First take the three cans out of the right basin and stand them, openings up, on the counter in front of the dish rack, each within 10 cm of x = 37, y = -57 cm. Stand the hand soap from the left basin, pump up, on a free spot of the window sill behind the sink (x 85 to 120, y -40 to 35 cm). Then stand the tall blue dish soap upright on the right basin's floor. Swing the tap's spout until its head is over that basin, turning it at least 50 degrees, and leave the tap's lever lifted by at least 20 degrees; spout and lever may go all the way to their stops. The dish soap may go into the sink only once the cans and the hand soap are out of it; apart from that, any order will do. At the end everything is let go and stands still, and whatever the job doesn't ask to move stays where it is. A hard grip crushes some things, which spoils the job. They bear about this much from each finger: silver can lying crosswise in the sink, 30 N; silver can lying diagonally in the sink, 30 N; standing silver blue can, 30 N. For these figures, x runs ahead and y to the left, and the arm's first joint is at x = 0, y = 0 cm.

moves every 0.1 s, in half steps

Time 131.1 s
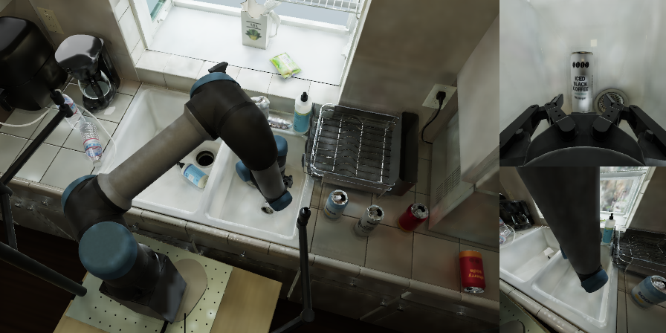C560 R522831418502600498406502535085

hold
R504498500
R504498500
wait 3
R502518500
R502536498
R502556498
R502564496502502498500
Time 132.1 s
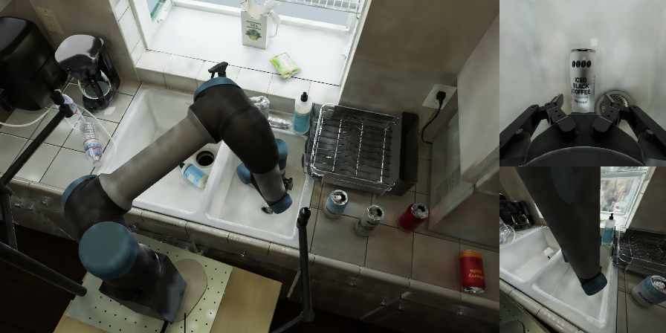C560 R523837418502600498406503535085

R502560498
R500554498
R500530498500500500468
R498516498500500500468
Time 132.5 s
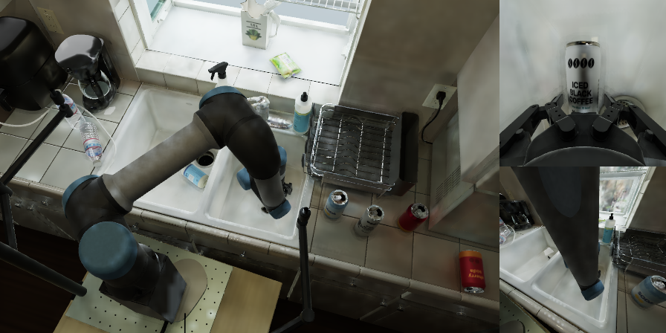C560 R523845418503600499407503536076

R498502498500500500469
R498502500500500500485
hold
hold
R496478503
